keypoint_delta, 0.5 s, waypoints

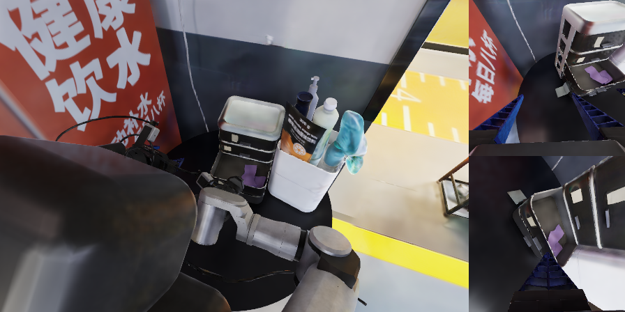R 6 739 416, 17 71 69, 54 -65 54, 0. L -221 656 501, 39 58 71, 87 0 -49, 103. Camera 895, 0 80 60, 100 0 0

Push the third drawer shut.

R515539539492492510494492508
